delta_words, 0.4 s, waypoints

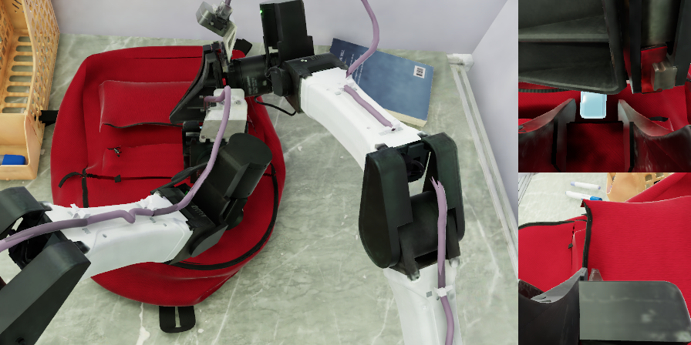R -49 624 464, -97 14 -20, -13 40 91, 4. L 4 690 455, -9 31 95, 100 1 10, 40. Camera 760, 10 86 51, 99 -12 0

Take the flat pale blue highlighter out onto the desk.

R close 4 L right 0 tipaway 0 close 24
